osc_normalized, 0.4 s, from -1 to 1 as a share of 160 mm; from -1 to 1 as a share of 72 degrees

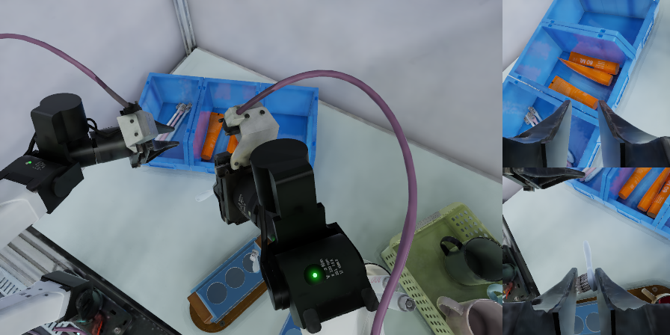R 297 120 307, 32 81 -50, 83 -49 -27, 16. L 359 294 226, 81 -50 -30, -58 -74 -33, 24. Camera 149 -28 770, 38 24 -89, 52 -86 -2

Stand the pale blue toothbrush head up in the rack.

[-0.398, -0.113, -0.012, -0.157, -0.067, 0.116, 1.00, 0.355, 0.479, -0.056, -0.039, 0.187, 0.251, 0.58]
